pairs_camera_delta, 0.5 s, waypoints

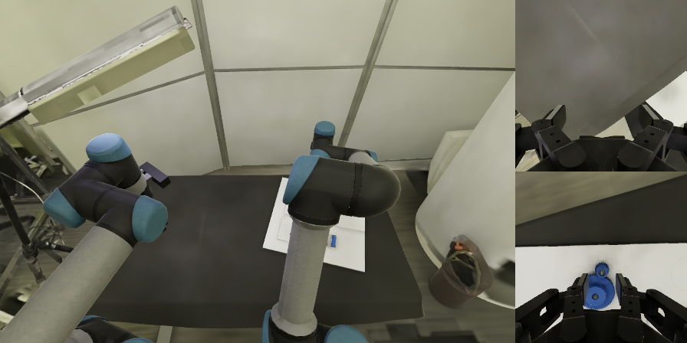R 258 40 1202, 2 70 72, 96 19 -22, 33. L -303 143 771, 4 67 74, 78 44 -44, 85. Camera 970, -2 -69 -72

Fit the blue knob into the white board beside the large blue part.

R: position x=-1 y=-33 z=-35 rotation rx=+0.6 ry=+0.0 rz=+0.0 grip=+51
